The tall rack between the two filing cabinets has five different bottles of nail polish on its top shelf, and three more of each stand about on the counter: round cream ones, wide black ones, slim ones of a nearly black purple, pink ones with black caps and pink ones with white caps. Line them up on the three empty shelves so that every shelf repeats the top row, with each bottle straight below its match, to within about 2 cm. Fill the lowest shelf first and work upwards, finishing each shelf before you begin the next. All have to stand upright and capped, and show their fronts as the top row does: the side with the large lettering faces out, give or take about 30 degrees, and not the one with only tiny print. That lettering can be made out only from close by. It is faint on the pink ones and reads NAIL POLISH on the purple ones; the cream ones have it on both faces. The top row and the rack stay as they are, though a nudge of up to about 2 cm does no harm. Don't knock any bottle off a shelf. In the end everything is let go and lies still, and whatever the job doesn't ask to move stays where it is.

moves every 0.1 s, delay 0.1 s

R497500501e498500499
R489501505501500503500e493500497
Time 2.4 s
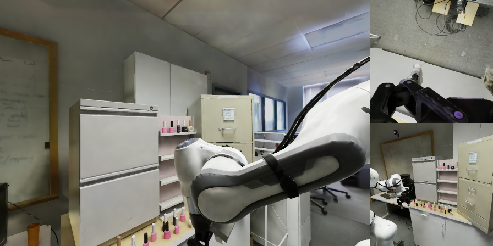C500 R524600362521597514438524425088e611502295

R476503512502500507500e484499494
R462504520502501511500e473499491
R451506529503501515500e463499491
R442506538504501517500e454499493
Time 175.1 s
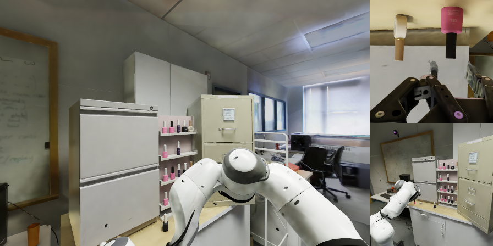C500 R416621394456532584411501454046e547542371

R492530508
R491522505
R490513501
R490508500500502503500
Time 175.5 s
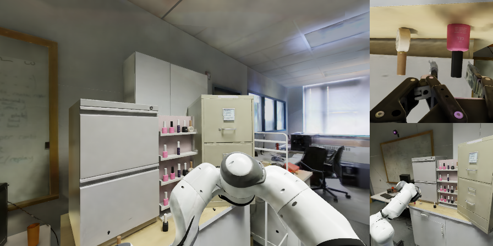C500 R417627397456532584412502453046e546545372

R491506499500502502460
R492507500500501502460
R495506500500501501460
R499504502500501501467
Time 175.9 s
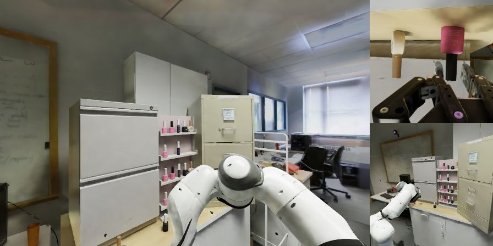C500 R414628397456531584412500453028e544547371

R501501502500501500477
R502500502500501500484
R504489502500501500484
R506478503500500500484
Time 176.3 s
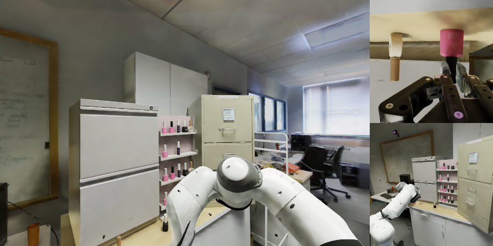C500 R414629397456531584411500454016e544548371

R514458509
R522439516
R535426525
R545421529501497496490
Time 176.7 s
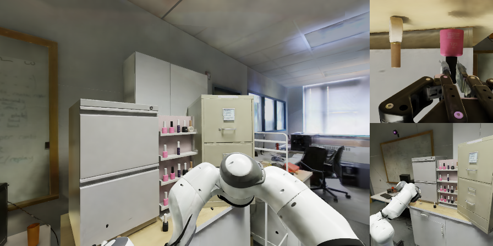C500 R414620401456530585411496455016e548544372

R553424533501496495490
R559429535501495495490
R562435537502495494490
R564440538502495494490
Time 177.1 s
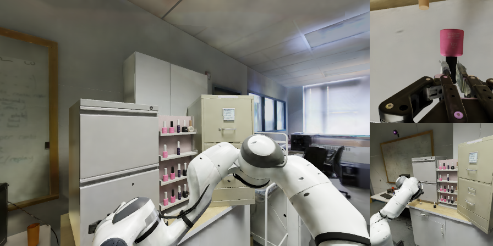C500 R424597413455531584411494454016e564531374

R564444538502496494490
R563447538503496494490
R562449538503496494490
R561450538503496494490
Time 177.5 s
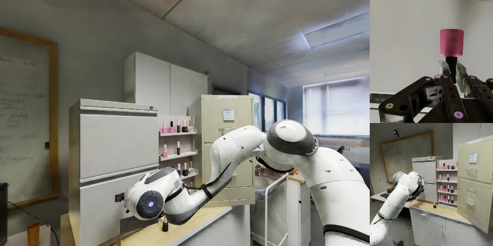C500 R439578429452530582413494451016e584520372

R560451539502496494490
R558452539502495494490
R556453539502495494490e551490483
R553453539501494495490
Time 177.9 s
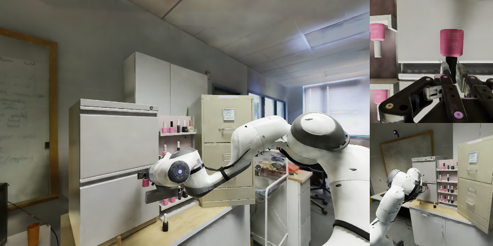C500 R456562444449530581415496448016e601515368

R550451541501494495490
R547448543500493496490
R545447546501491497490
R543447548501490498490
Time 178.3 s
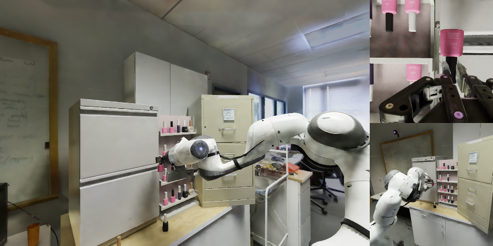C500 R471548459447531579417498445016e613515366

R537452549501490498490
R532458550501490498490
R520470547502490498490
R511478544502490499490
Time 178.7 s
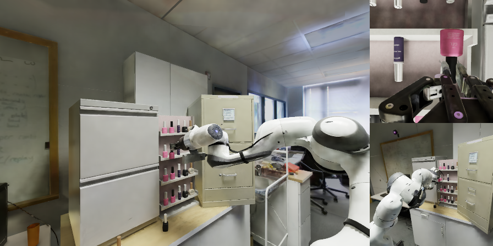C500 R485536476442532575421498439016e619520369

R498489537502491499490
R489495532502492499490
R484498524502493500490
R482498519502494500490
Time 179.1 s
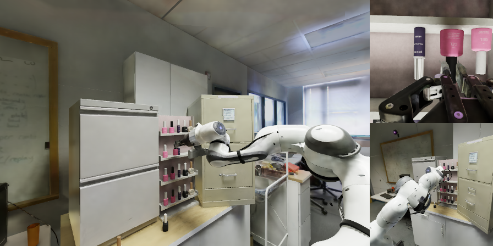C500 R487535488438532571424499435016e619526376

R484496514502496500490
R487494512502497500490
R492491507502498500490
R496490504
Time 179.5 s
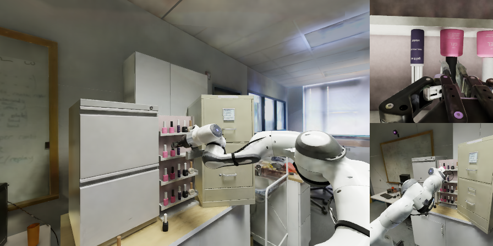C500 R483537493436532570426498433016e616532382

R499491501
R500491500
R500491500
R500491499
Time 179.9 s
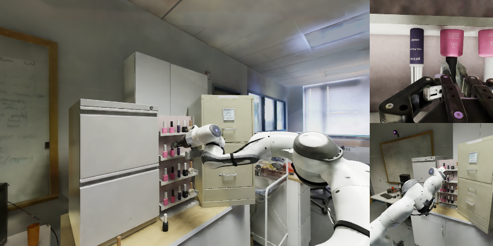C500 R482537493436532570426498432016e615532382

R500491499
R499493499
R500495498
R500497498
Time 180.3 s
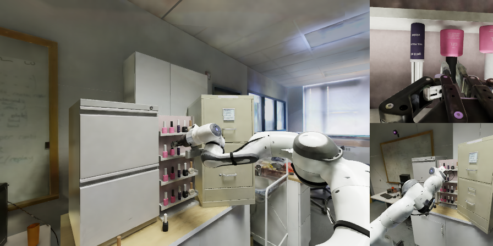C500 R482535494435531569427499431016e615532382

R501498499
hold
hold
hold
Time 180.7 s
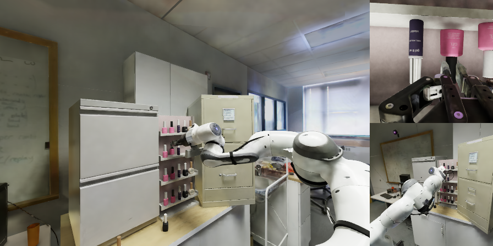C500 R482534493435531569427500431016e614532382

R502502500
R502502500
R502502500
R502502500
R502502500
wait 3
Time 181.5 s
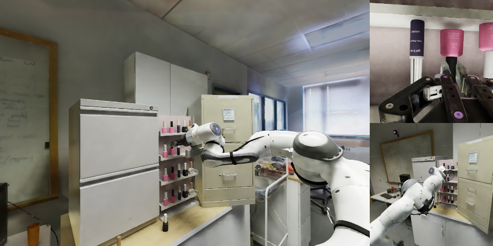C500 R482534493435531569427500432016e614532382

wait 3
R500506499
R500510499
R500510499
R500508499
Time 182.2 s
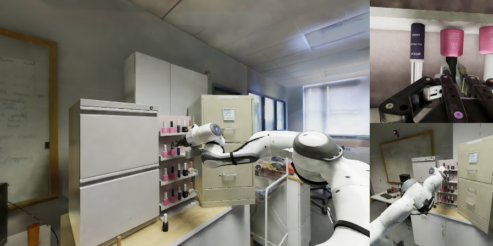C500 R482536493435532569427500432016e614532382

R500503499501500501518
R499503499501500501518
R499503499501500501518
R499502499501500501509
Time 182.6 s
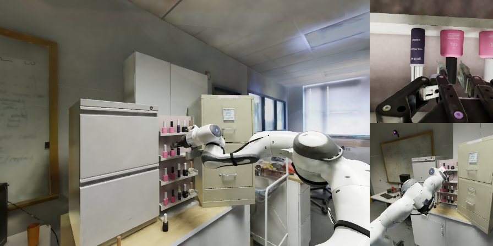C500 R482537493435532569427500432029e615532382

hold
hold
R503499497
R506498494
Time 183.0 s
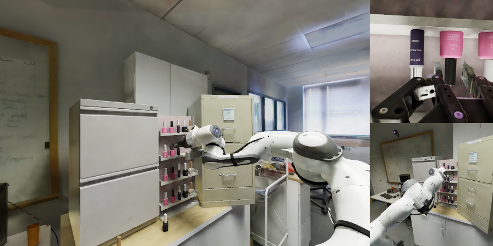C500 R482538493435531569427500432034e615532382

R510496490
R513494487
R514495479500498500500
R514497472500496500500
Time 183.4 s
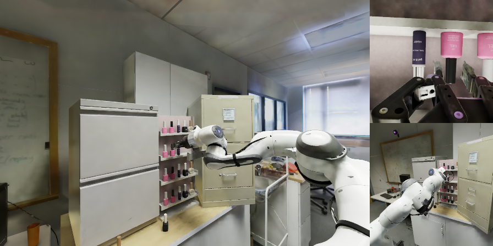C500 R485537491435531569427500431034e617530380

R505510460500491500500
R496521451499487500500
R482534444499484499500
R473541442499482499500
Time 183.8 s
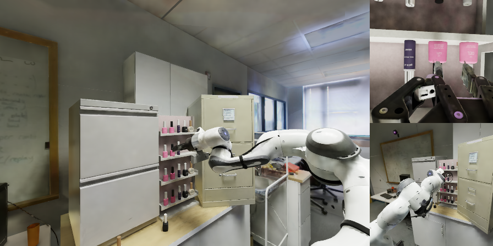C500 R486541481430531564432499426034e623529377

R465544442500482498500
R461545444501482499500
R457545447501484499500
R453545448500485500500
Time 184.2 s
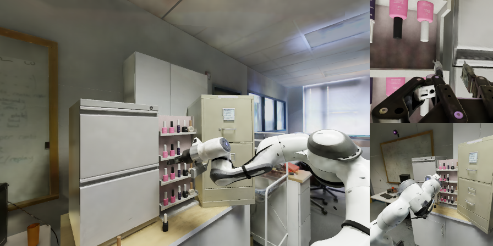C500 R478558464422536552444501417034e624531378

R450544449499487501512
R448543449498489501512
R448543451498491500509
R448544453498493499500
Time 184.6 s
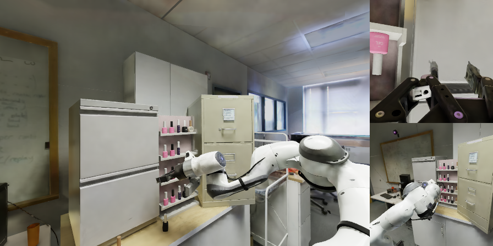C500 R466575448418539542455501411046e621537383

R447545453498495499500e477545530
R447545453497496499500e473546529
R446546453497497498500
R446547453497498498500
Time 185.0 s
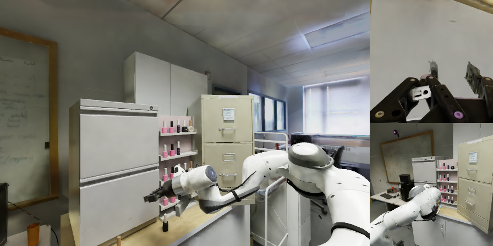C500 R454591434418544536460501408046e614545390

R447546456497499498500
R449546458498499498500
R455541466498500498500
R459536474
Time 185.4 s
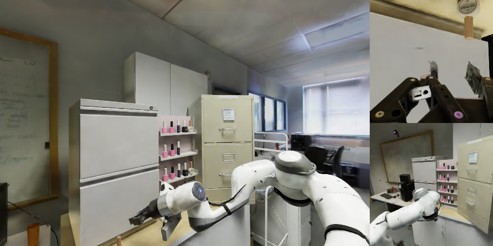C500 R442608420420549534462501408046e605553395

R466526486
R471518494499501501500
R477508499
R481501501
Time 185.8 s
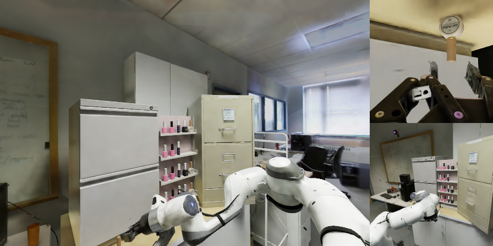C500 R437619415421551533462500408046e599559397

R483496500
R484494499
R485494497
R489495497
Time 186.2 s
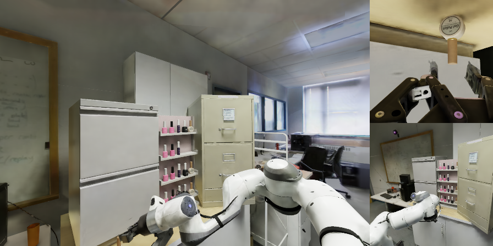C500 R434619416421551533461499408046e597561398

R494497499
hold
R502500502
R503500501
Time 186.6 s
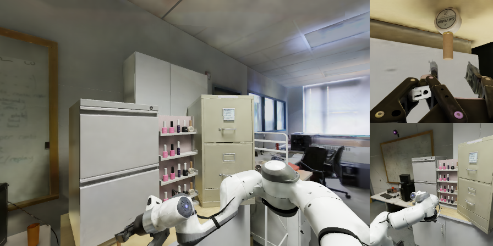C500 R431618415420550534461499408046e595563398

R503499500
R503499500
R503499500
R503500499
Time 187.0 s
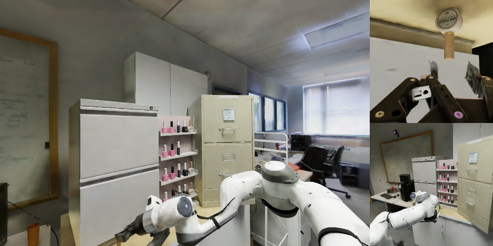C500 R431618415420550534461500408046e595564398

R503500499
R502500498
R502500497
R502500497
R501501498
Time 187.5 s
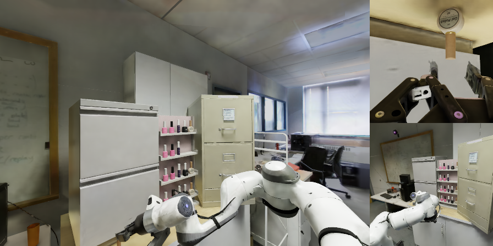C500 R432618416420550534461500408046e596564398

R501500499
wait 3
R497510501
R494520502
R491530504
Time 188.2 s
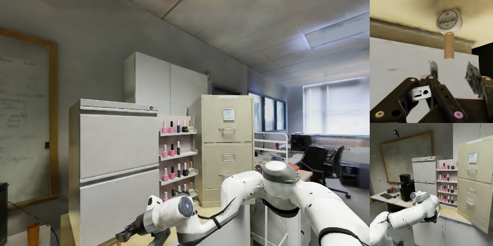C500 R432619415420550533461500408046e596564398

R487537505
R485529504
R485519503
R487510502
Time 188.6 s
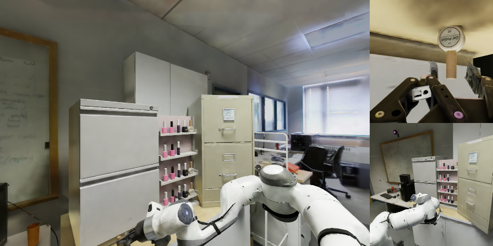C500 R432627416421551533461500408046e595568399

R489505503
R491504503501500501460
R492504502501500501460
R495504500500500501460
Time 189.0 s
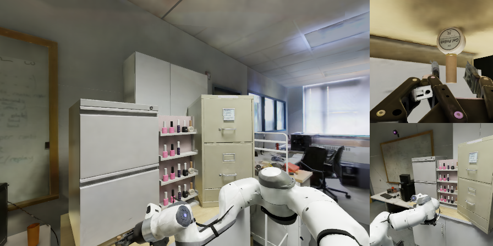C500 R430628416421551534461500408038e593570399

R497503499499500501467
R500501499499500501477
R501500499499500500484
R504489501499500500484
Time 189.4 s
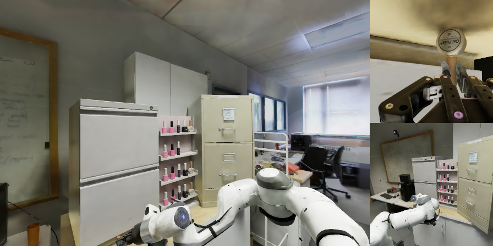C500 R429629417420550534461500408016e592571399

R506479503499500500484
R517461513
R529444522
R543432533502502499490
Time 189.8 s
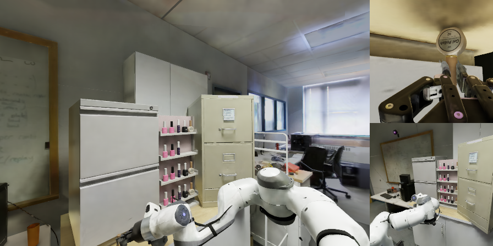C500 R429625418420550533461497408016e593569399

R555429539503504497490
R562433538503506496490
R565438536503507495490
R564442534503509495490
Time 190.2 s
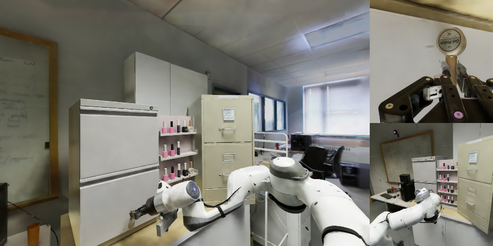C500 R441605432420548537456495410016e604558396

R563445533503510495490
R562446533502511494490
R562447533502512494490
R562448534502513494490
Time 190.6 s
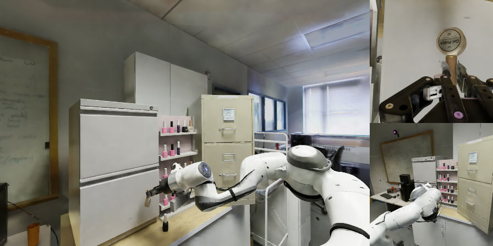C500 R457587445424547545446495416016e616545390

R562449535502515494490
R562452536502516493490
R562453536501518492490
R561454536501519492490
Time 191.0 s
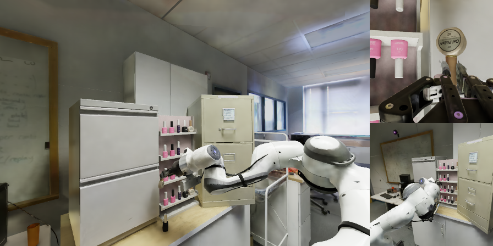C500 R472569457431546556435495424016e624536381

R561454536501520492490
R560454538501520493490
R560452540500521493490
R560451541500522494490
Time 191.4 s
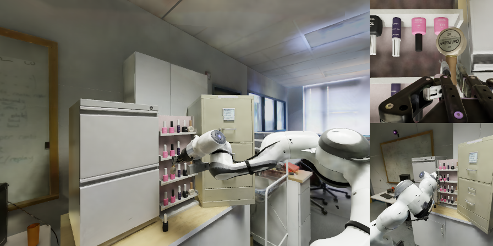C500 R488555469443547568422495438016e629529374

R559451541500523494490
R558451542500524494490
R557452543499526494490
R551457542499525494490
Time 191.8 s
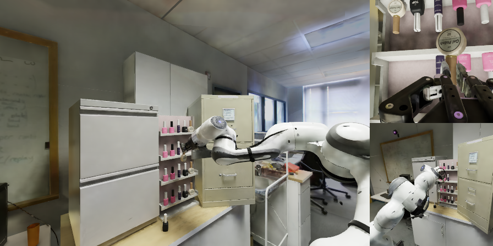C500 R503540482459548578411496456016e629524369

R545461541499523495490
R532470536499518496490
R523480534498515496490
R516490523497510496490
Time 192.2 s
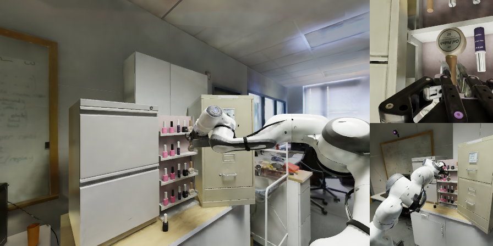C500 R514528493475547584404497473016e623520367

R512497514497507496490
R511501506497505496490
R512503503497504496490
R512505501497504496490
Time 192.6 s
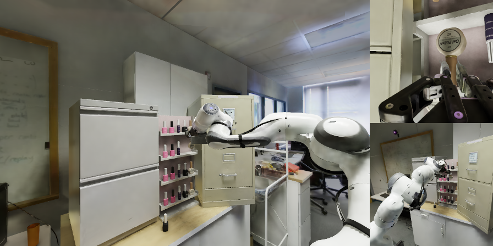C500 R514525498479547586403497477016e619519369

R512505501497503496490
R509504500498503496490
R507502500498501496490
R504502500499500497490
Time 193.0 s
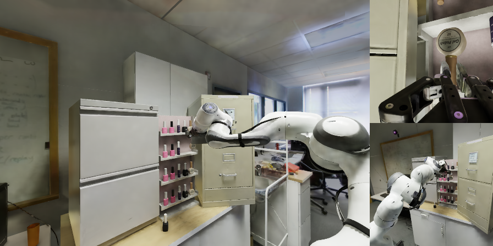C500 R516526498482549585402498481016e619518368

R502501500
hold
hold
R498504511
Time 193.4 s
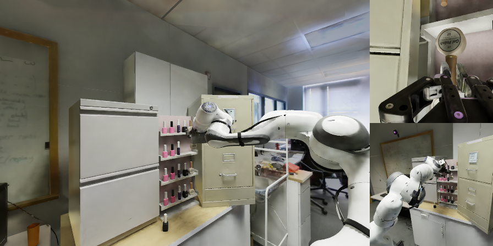C500 R517526498484550585402500481016e618518368

R496506521
R491512535
R486517543
R482518542500498502490
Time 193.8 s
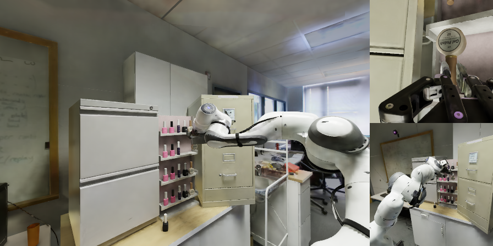C500 R519528504486551585401502483016e615519370

R481518539501497502490
R482515533501496503490
R484513527501496503490
R487510519501496502490
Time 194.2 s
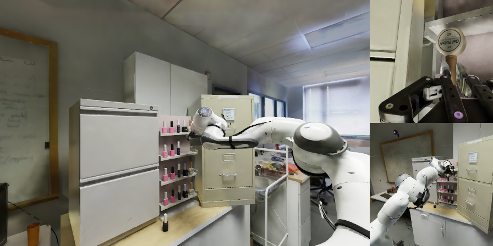C500 R517532513487552584401501483016e610523376

R488508513502497502490
R488507509502497502490
R488507507502497502490
R489507506502497502490
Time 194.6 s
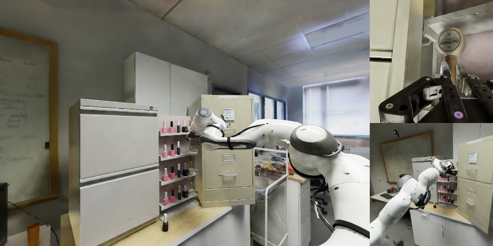C500 R516533516486552584401501483016e608526379

R489508506502497502490
R490509505501498502490
R493507504
R496503502
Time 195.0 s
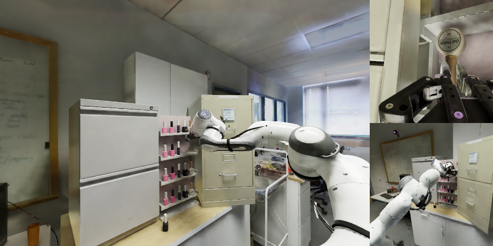C500 R514534517484551585402501481016e608527380

hold
R501496499
R502496498
R501497498
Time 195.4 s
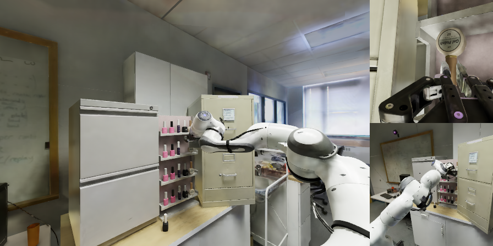C500 R513535518483550585402500480016e608529381

R501498497
R501498497
R502499498
R502499498
